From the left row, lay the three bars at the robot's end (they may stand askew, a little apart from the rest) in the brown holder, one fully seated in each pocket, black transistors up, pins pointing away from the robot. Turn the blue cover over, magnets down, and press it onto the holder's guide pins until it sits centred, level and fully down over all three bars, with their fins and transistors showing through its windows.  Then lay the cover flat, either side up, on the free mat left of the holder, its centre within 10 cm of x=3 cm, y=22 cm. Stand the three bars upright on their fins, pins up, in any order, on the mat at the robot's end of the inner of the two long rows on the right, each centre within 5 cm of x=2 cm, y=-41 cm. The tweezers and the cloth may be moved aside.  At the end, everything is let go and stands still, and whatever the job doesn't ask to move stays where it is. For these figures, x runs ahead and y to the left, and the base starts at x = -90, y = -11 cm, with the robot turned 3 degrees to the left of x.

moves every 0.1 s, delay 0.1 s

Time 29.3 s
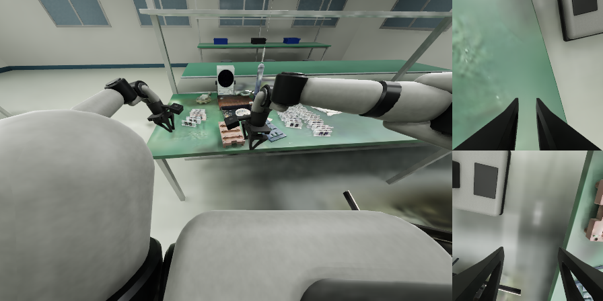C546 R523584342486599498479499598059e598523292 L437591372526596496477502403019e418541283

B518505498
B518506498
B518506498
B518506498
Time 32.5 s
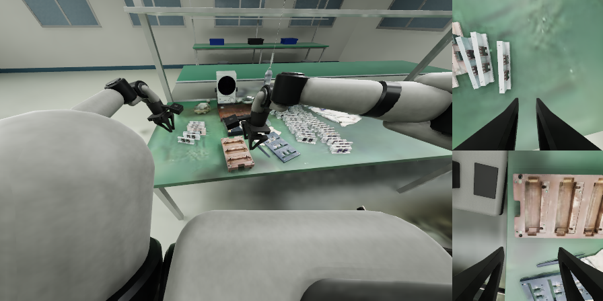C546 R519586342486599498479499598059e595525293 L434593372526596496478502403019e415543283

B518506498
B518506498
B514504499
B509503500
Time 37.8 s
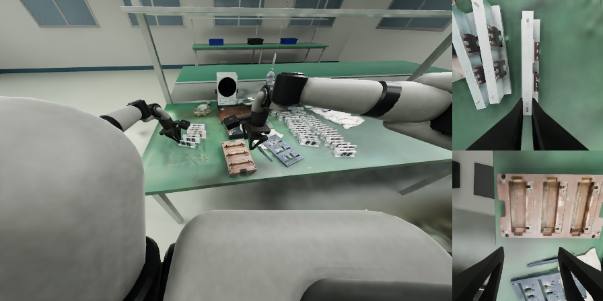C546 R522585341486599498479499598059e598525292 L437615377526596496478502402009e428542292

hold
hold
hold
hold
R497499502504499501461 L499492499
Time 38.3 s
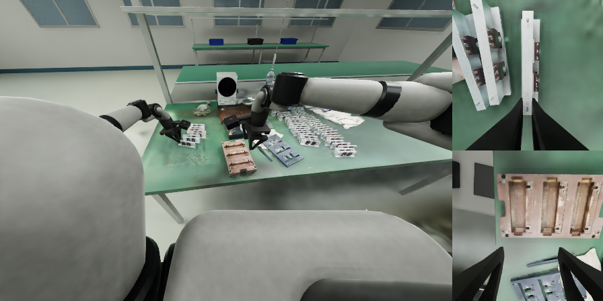C546 R522585341486599498479499598059e598525292 L438615377526597496478501402009e428542292

R495499504508499503461 L499484498
R491498506514497505474 L502473495498499499492
R489498507517496505495 L505464494497497499492
R488496508518496505500 L517467491493493499492
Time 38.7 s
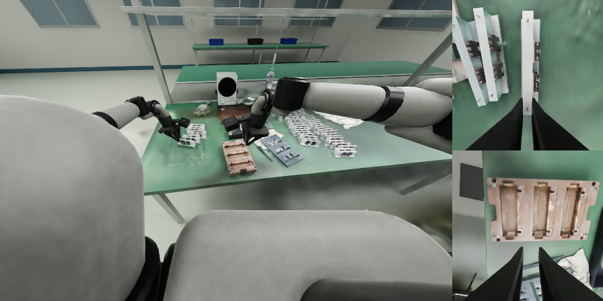C546 R520585343482598511477485596018e600527291 L439610375526596494479500402009e426539290

R488497507517496506500 L526476487489489499492
R492499503510497504500 L521487490492492499492
R493501502510497503500e503497495 L522488490491492499492e506484502
R490498506515496504500e503496495 L527485488488488499492e510482505
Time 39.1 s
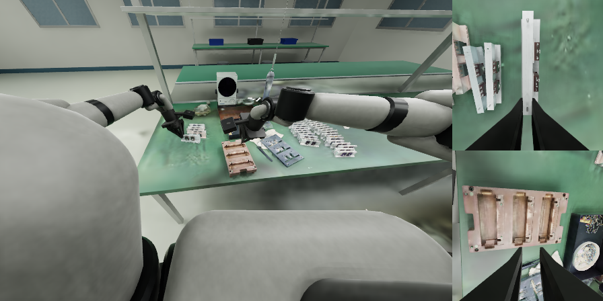C546 R516584346474592529475464590019e602530289 L446602371528595486492488401009e426533289

R492496502511497503500 L523485493492492499492
R491494504511497504500 L528482495493494498492
R490495507515496505500 L530485488489490498492
R492500502510497504500e501498497 L525489490491493498492
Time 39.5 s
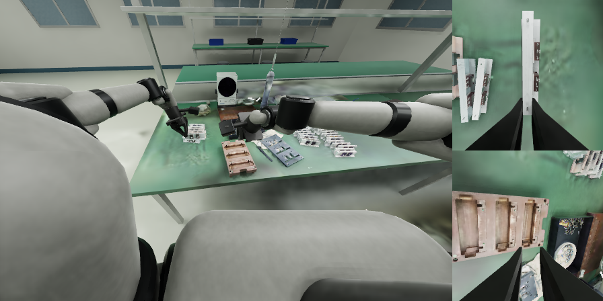C546 R512582349468584544474447581019e603529288 L454598367532592479507475403009e429528290

R492501501510497504500e500496498 L528487491492493498492
R489494507515496504500 L530485488488489498492e514485507
R493495507512498503500 L526487490491493498492e514485506
R492498504510498503500 L526485494493494498492
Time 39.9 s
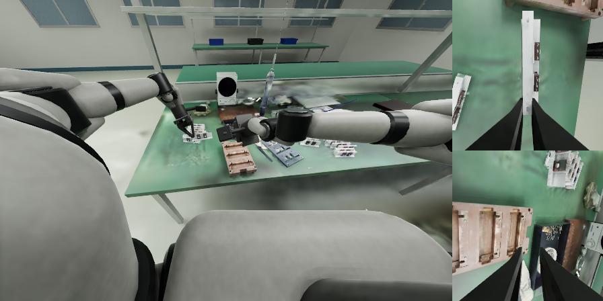C546 R508582350461574555474433570019e603530287 L464595362537588470519461410009e432525292

R491499505511497504500e497500501 L523485493492491499492
R490500504510496504500e496499502 L523487491491491499492
R495498503506498502500 L518493494495496498492
R493497507506499501500 L515493495496497498492
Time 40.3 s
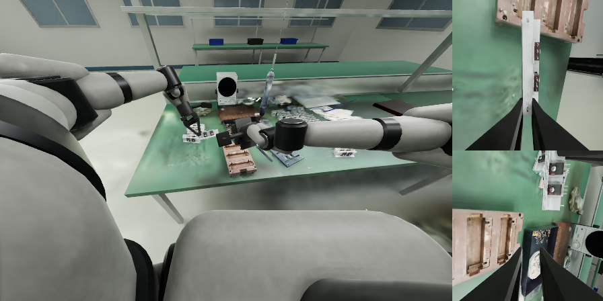C546 R506583351456565562475425561019e603531288 L471590360542584467528453416009e436522294

R491500509505499501500 L513493495495496499492e510490503
R491504508504499501500 L515492495495497499492e512489503
R493504505503499501500 L514492498497498499492
R494504504503499501500e494498505 L512492499498497498492
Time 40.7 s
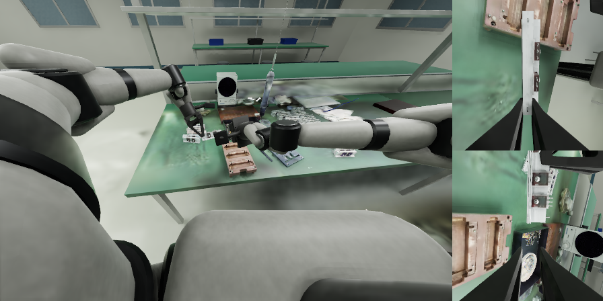C546 R503582355455560566476420555019e601533290 L475589358544582463532447421009e438520295

R494503504503499501500e494496505 L509494497497497499492
R494502505 L509495497497497499492
R493499506503498501500 L511494497497498499492
R495499504503499501500 L509495498e509492501
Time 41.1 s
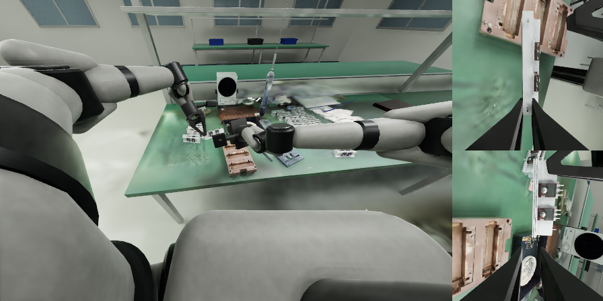C546 R502585356454558567476419553019e599533291 L478588357546580462535445425009e439519295

R498499502 L506496499e508492501
R498499501 L504496502
L504496502
L504497501
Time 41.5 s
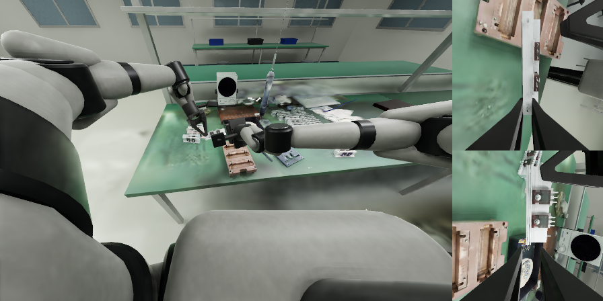C546 R501584357453556568476418551019e598534292 L479587356547579461536443426009e441517295

L503498501
L503498501
L502498501
L501499500
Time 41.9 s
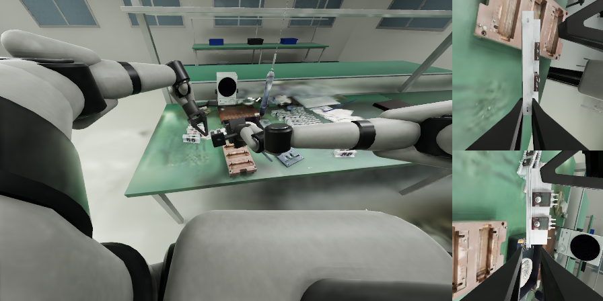C546 R500584357453556568476417551019e598534292 L479587356547579461535443426009e441517295

hold
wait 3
R499502501
R497504503
R498503503
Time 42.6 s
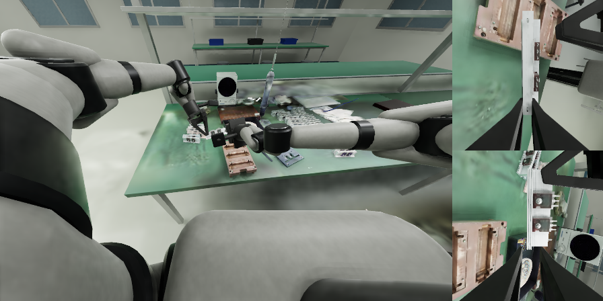C546 R500584357453556568476417551019e598534292 L480587356547579461535443426009e442517295

R497503503
R497503504499500500500
R497503503
R497502502
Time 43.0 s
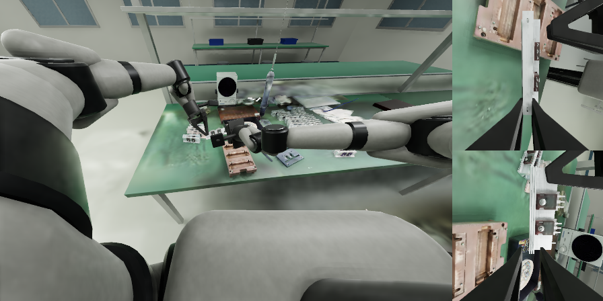C546 R500586359453556568476418551019e597535293 L480587356547579461535443426009e442517295

R497503504
R497502503
R496502503
R495503503499499500500
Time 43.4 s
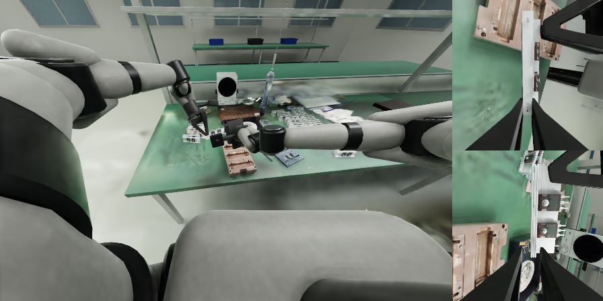C546 R499587360454556568476418552019e596536294 L480587356547579461535443426009e442517295

R497502503
R497500501
R497499501
R498500501499500500481
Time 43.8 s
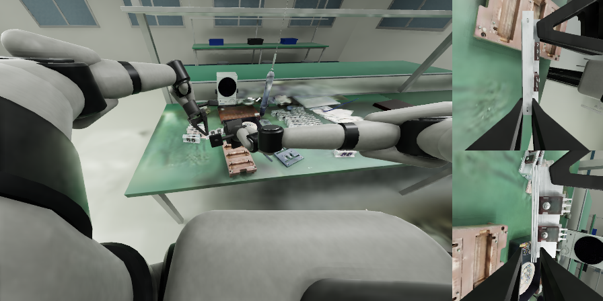C546 R498588361454557568476418552019e595537295 L480587356547579461535443426009e442517295

R499500500499500500481
R499500500499500500492
hold
hold
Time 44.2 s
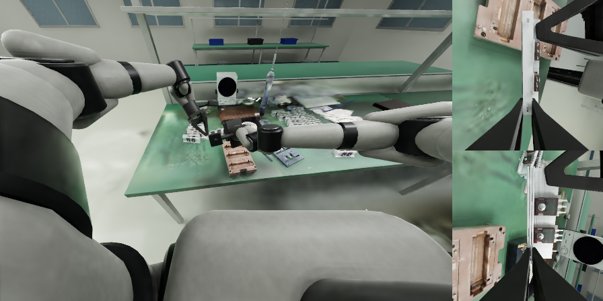C546 R498588361453556568476418552003e595537295 L480587356547579461535443426009e442517295

hold
hold
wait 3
L500500501500500500514
L500500501500500500512
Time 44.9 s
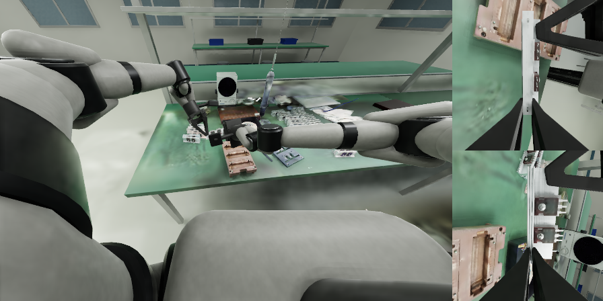C546 R498588361454557568476418552003e595537295 L480587356547579461535443426009e442517295

L500500500500500500511
R501498501
R501498501
R501498501
L494492505
L488482511
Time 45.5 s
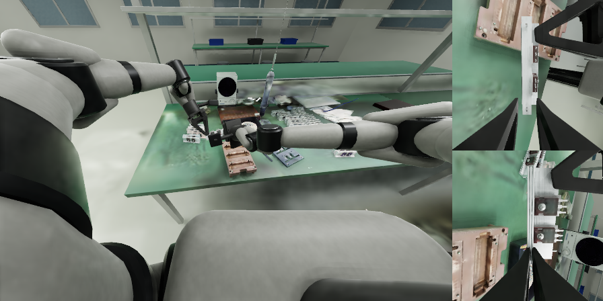C546 R498588361453558567476419553003e595537295 L480586356547579461535443426020e442517295

R504501500497500500497 L484489517507505503500
R508503500492501500497 L487500520512511505500
R514505502487503499497 L490511519513513506500
R517505503484503499497 L490516518513513506500
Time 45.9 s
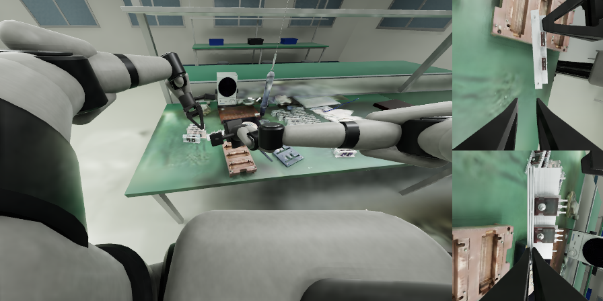C546 R500590361454563563476423559003e596536295 L474583363541585465530452418020e443516296

R518505502483503499497 L491518517513513506500e505501502
R521504504484504499497 L490518517513513506500e505501502
R521505503484504499497 L491516518513512506500
R519505502483503499497 L492514519513512505500
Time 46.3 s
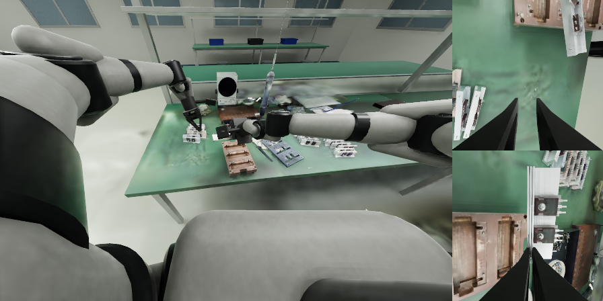C546 R506593361458577548479440577003e598534293 L470590370528593475517470406020e444517296

R519505503483503498497 L491517517512513506500
R519503504483503498497 L490519516512513506500
R518504502483503499497 L490519516513512506500
R517505502484504499497 L490519516513512506500
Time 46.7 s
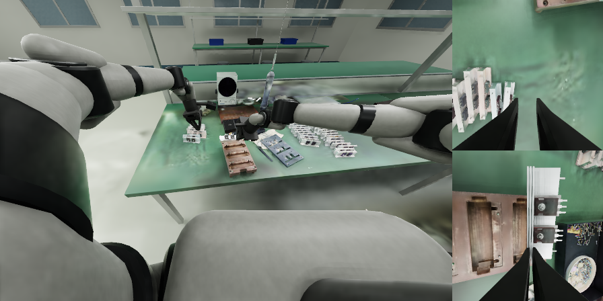C546 R515596361462588527482464592003e599532293 L466595378516598491499491400020e443519297

R510503501490502499497 L494513509507508504500
R505505502496501499497 L495514504503503502500
R500506501498500499497 L496516503502502501500
R500509499497500499497 L496518503502502501500
